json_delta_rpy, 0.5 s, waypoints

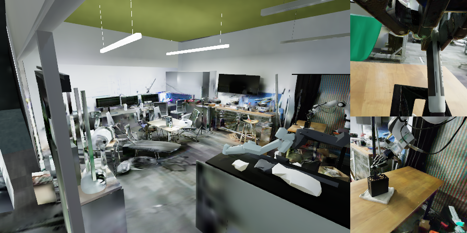R 655 123 235, 18 75 -63, 98 -13 13, 17. Camera -24 4896 1231, 71 -66 -25, -68 -73 0

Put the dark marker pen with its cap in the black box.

{"arm": {"position": {"x": 4.0, "y": 1.8, "z": -75.5}, "rotation": {"roll": -0.2, "pitch": 0.7, "yaw": 0.0}, "grip": 0.00}}
